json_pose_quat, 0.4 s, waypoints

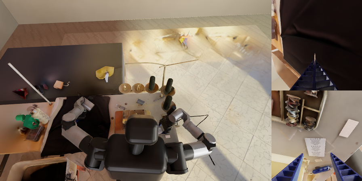R 283 -210 45, -5 25 -97, -92 -38 -5, 63. L 317 570 70, -20 54 -82, 29 -76 -58, 2. Camera -164 -14 1313, 56 3 -83, 4 -100 -1
{"right": {"position": [0.283, -0.210, 0.045], "rotation": [0.091, -0.827, 0.547, 0.088], "gripper": 0.063}, "left": {"position": [0.317, 0.570, 0.070], "rotation": [0.297, -0.937, -0.173, 0.053], "gripper": 0.002}}

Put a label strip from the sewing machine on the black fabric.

{"right": {"position": [0.291, -0.211, 0.029], "rotation": [0.042, -0.827, 0.558, 0.056], "gripper": 0.064}, "left": {"gripper": 0.000}}
